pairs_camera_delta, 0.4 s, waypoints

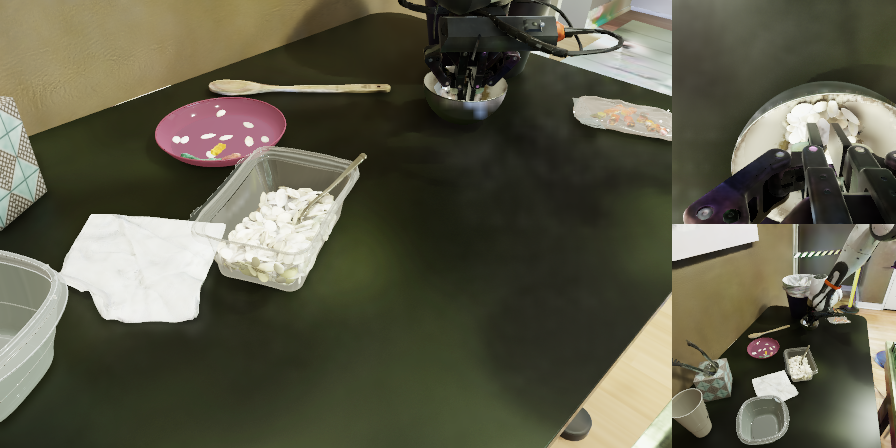R 190 -186 864, 4 62 78, -100 1 5, 13. Camera 435, -1 -78 -62

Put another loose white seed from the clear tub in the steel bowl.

position x=-8 y=-5 z=+14 rotation rx=+1.1 ry=-1.1 rz=+0.5 grip=-13
